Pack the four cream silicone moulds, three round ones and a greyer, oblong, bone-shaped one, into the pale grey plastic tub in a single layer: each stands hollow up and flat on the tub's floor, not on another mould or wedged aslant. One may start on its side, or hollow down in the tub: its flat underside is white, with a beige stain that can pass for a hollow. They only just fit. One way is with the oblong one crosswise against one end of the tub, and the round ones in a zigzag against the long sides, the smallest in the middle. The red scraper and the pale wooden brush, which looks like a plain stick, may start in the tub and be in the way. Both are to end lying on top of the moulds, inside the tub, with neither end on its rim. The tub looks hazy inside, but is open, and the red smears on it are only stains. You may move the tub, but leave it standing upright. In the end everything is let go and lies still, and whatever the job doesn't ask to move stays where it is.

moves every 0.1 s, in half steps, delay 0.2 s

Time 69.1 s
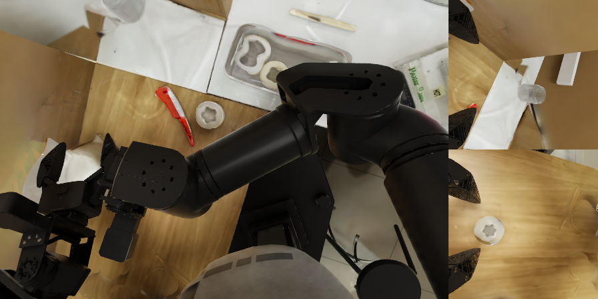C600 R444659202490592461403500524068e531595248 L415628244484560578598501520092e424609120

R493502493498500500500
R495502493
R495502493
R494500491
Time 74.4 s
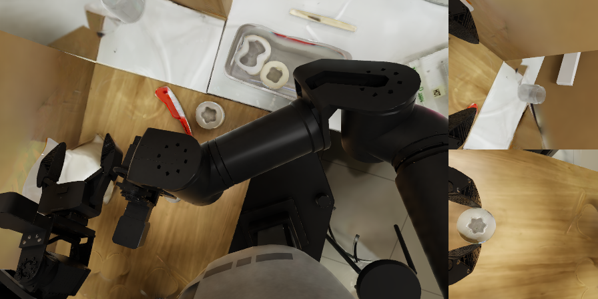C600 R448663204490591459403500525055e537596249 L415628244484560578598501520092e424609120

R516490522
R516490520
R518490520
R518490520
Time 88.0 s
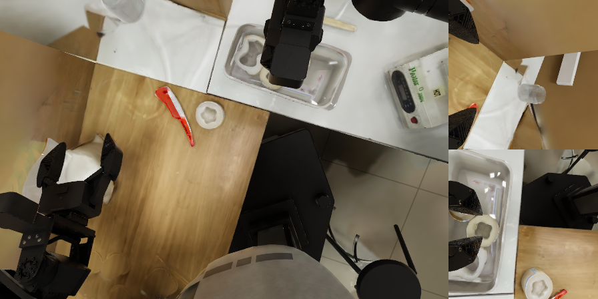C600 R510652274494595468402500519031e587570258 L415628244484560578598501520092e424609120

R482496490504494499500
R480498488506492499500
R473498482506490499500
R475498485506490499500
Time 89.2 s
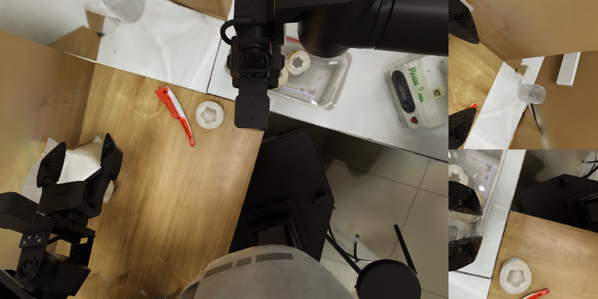C600 R497652266500598480400500501031e578572261 L415628244484560578598501520092e424609120

R475500483506490501500
R484500489504494499500
R484502491504494499500
R480504490506492501500
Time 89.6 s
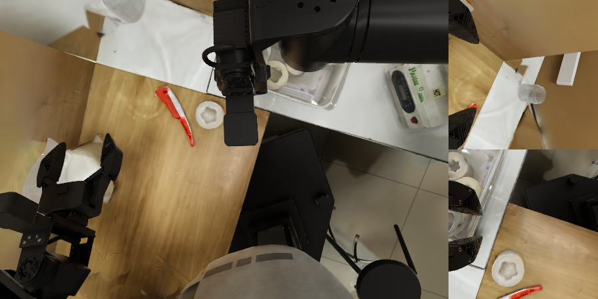C600 R492653263501599484400500494031e574572262 L415628244484560578598501520092e424609120

R477504485506490501500
R477504485506490501500
R477504485506492501500
R478504485506492501500e478492508
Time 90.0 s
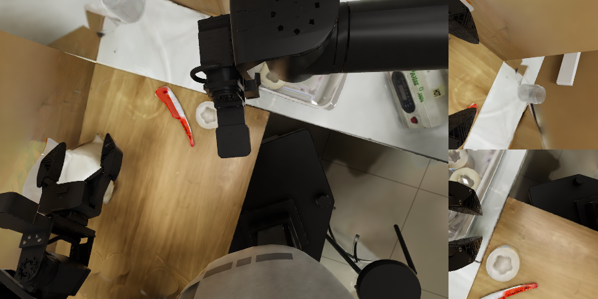C600 R488654261501599488401500488031e571573263 L415628244484560578598501520092e424609120

R482504486504492499500e480490508
R486504491504494499500
R485506493506496501500
R487506493504496501500
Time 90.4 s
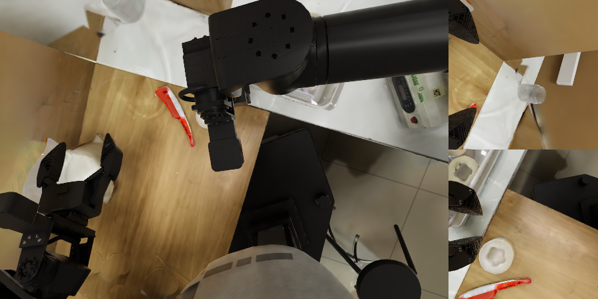C600 R483655258501600492402500483031e566573264 L415628244484560578598501520092e424609120

R488506489502494500500
R489506494
R491506494502496500500
R491506494
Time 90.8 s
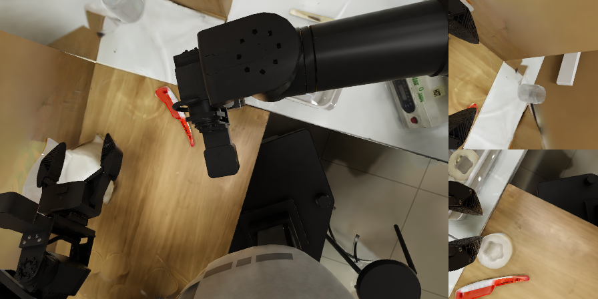C600 R481656257501600495402500479031e564574264 L415628244484560578598501520092e424609120

R493506493502498500500
R493504494502498500500
R493504493502496500500e491492504
R493504494e491492504
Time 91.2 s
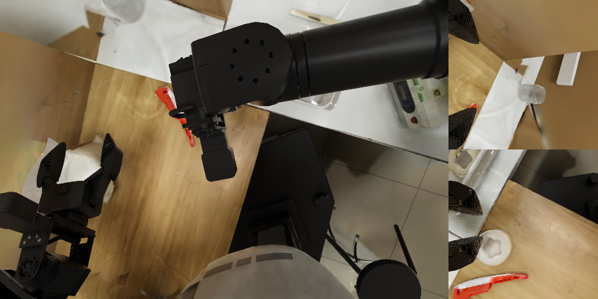C600 R479657256501600497403500477031e562574264 L415628244484560578598501520092e424609120

R495502497502498500500
R493502496
R493502496502498500500
R493502496502496500500
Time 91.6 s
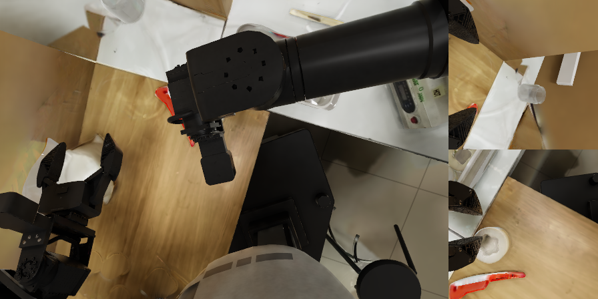C600 R478658255501600498403500475031e560574265 L415628244484560578598501520092e424609120

R493502496
R493504496502498500500
R495502497
hold
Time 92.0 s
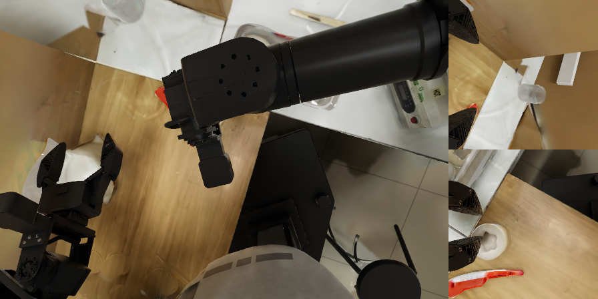C600 R476659254500600499404500473031e559574265 L415628244484560578598501520092e424609120

hold
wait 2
R498508498
R498514498
R500516498
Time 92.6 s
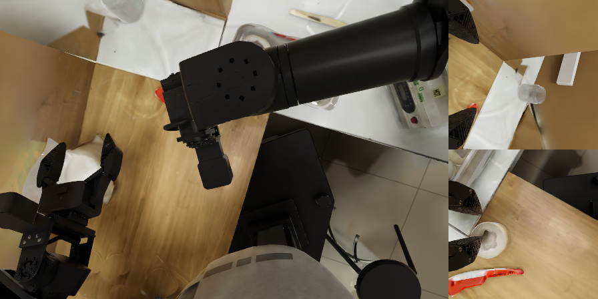C600 R476659253500600499404500473031e558575265 L415628244484560578598501520092e424609120

R500514500
R500510500
R500508500
R500510500
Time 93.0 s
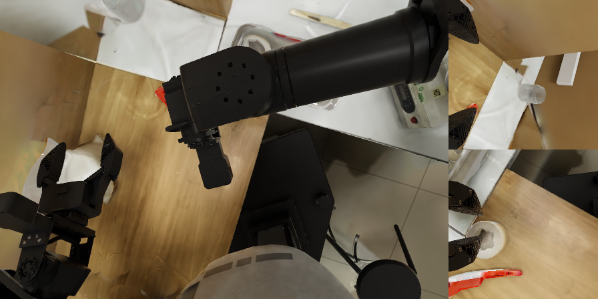C600 R475662253500600499404500473031e558576264 L415628244484560578598501520092e424609120

R500512500
R502510500
R502510500
R500510500
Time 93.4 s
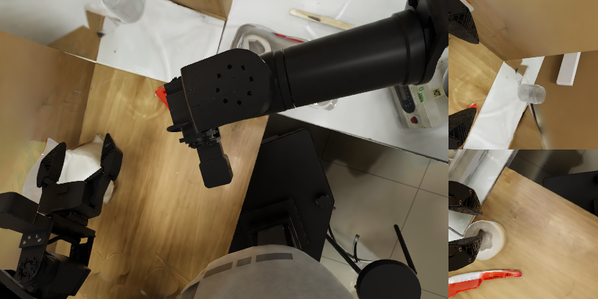C600 R475663253500600499404500473031e557576264 L415628244484560578598501520092e424609120

R500510500
R500510500
R502510502
R502510500
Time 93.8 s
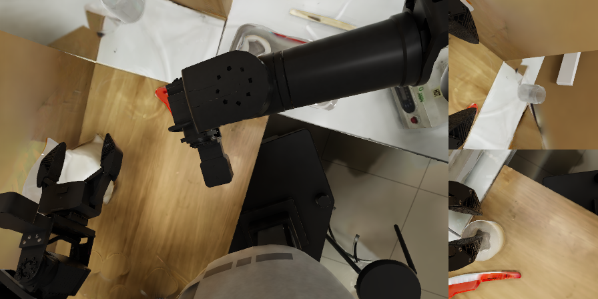C600 R475665253500600499404500473031e557577264 L415628244484560578598501520092e424609120

R500510500
R500510500
R500508500
R502504500502498500469
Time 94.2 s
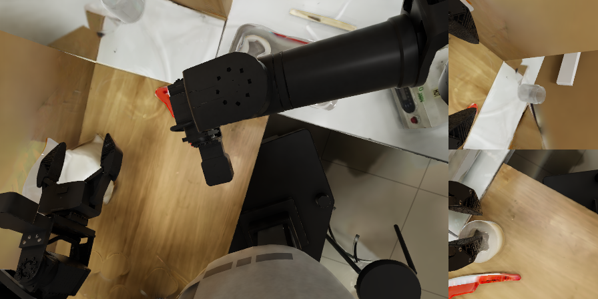C600 R475667253500600499404500473031e557578263 L415628244484560578598501520092e424609120

R500500500502498500469
R500500500500500500478
R500500500500500500483
R502500500500500500483
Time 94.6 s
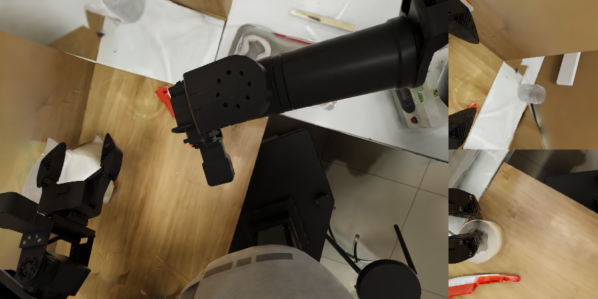C600 R475668253500600500404500472018e557578263 L415628244484560578598501520092e424609120

R502500500500500500483
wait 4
R500482500
R500464500
R495426503
R497398505
R519404518502486502490
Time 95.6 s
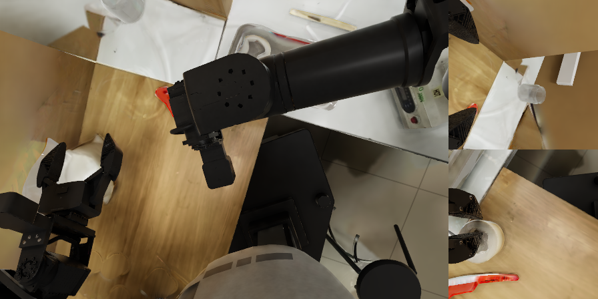C600 R477663252501600500404501472018e558576264 L415628244484560578598501520092e424609120

R545424528502474502490
R547460530502480502490
R529484520502486502490
R524496513500488500490
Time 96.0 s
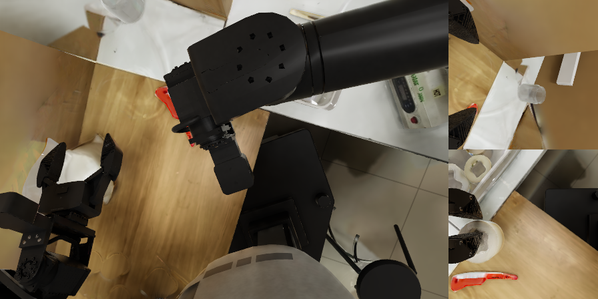C600 R483647255501600500408500461018e565568266 L415628244484560578598501520092e424609120

R524498513500488500490
R525498515502490500490
R523498515502490500490
R522498513500488502490
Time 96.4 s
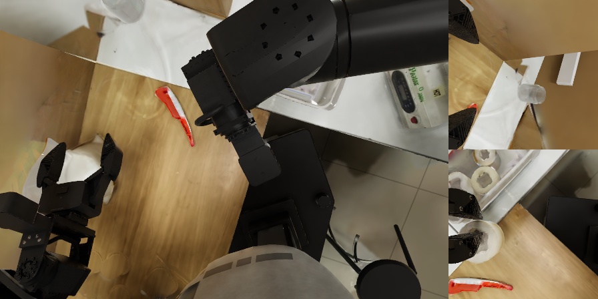C600 R489646257501600500412500453018e570565266 L415628244484560578598501520092e424609120

R523498515500488502490
R525498517502490500490
R525498515502490500490
R525498515502488500490
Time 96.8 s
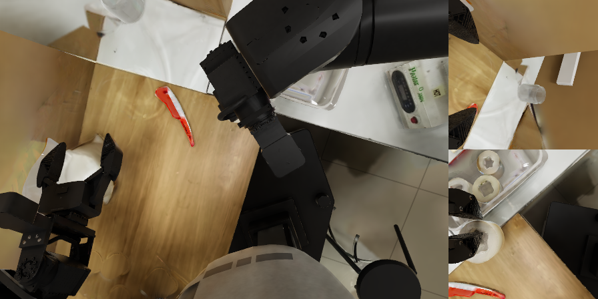C600 R494646259500600499416500445018e574563266 L415628244484560578598501520092e424609120

R523498515502488500490
R522498515500490500490
R523500515500490500490
R525500517502488500490
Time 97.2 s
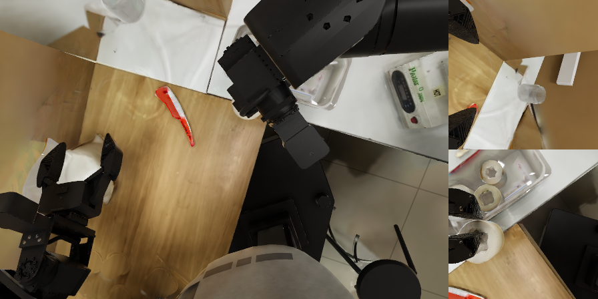C600 R499646261500600500422500438018e578561265 L415628244484560578598501520092e424609120

R525498515502488500490
R525498515500488500490
R523498515500490500490
R523498517502490500490
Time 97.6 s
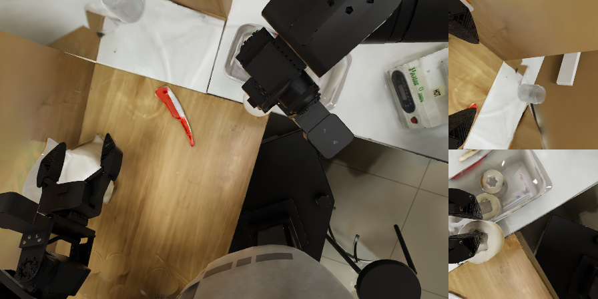C600 R505646264500600500428500431018e580560264 L415628244484560578598501520092e424609120

R523498515502488500490
R525498515500488500490
R523496515500490500490
R523496517502490500490
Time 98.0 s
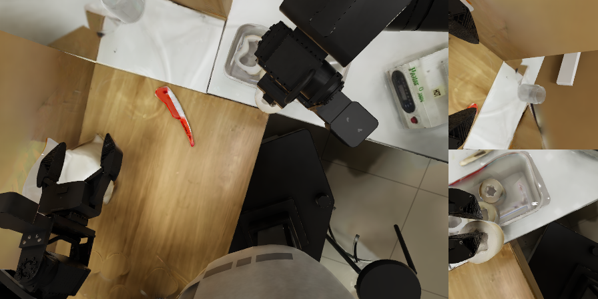C600 R511646265501600499435500424018e583558264 L415628244484560578598501520092e424609120

R521498517502490502490
R523498517502490502490
R525498515502488500490
R524498513500488500490
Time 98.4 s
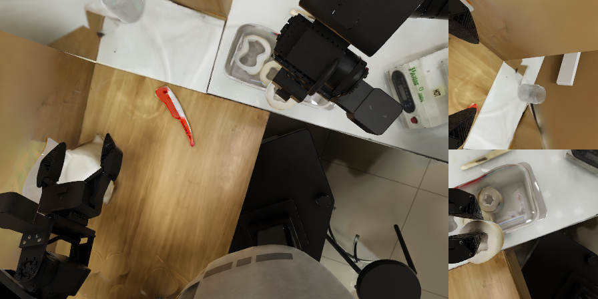C600 R516646268500600500441500419018e586557263 L415628244484560578598501520092e424609120

R522498513500490500490
R520498512500492500490
R518500510500492502490
R516500509502492502490
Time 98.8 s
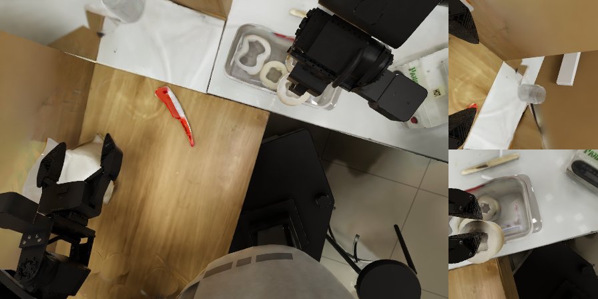C600 R521646270501600500448500414018e588557262 L415628244484560578598501520092e424609120

R514498509502492500490
R511498506500492500490
R511498506
R511500506500496500490
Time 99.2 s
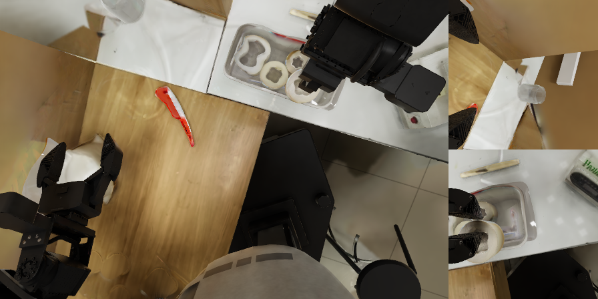C600 R525646272500600500454500411018e590557261 L415628244484560578598501520092e424609120

R509500506500494500490
R507498506e504484501
R507498506500496500490e504478501
R509496508
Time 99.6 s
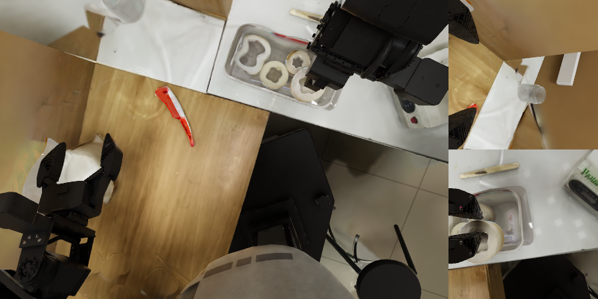C600 R527647272500600500457500410018e590557260 L415628244484560578598501520092e424609120

R509498508502496500490
R507498506500496500490
R505498503500496502490
R505500505500496502490e504482499
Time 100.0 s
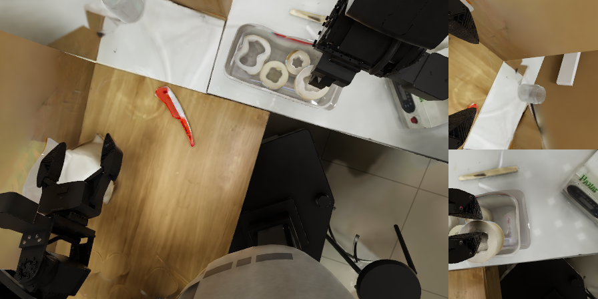C600 R529646273501600500459500409018e591554260 L415628244484560578598501520092e424609120

R507498504500496500490e504478501
R509496508
R507498507502496500490
R507498506
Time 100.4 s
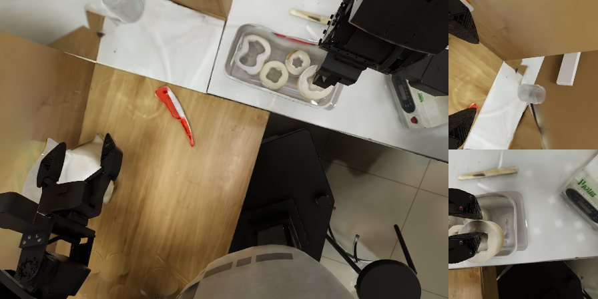C600 R531646274500600499462499408018e592552260 L415628244484560578598501520092e424609120

R504498503500496500490e502482500
Re500482502
R499496504
R497498504
